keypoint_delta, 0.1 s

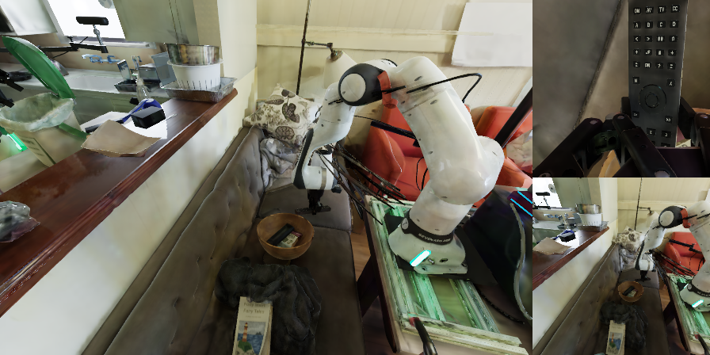R 250 810 766, 1 100 -4, 20 -4 -98, 44. Camera 980, 1 62 79, 100 -1 0

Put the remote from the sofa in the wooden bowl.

R468489468503498468496502549
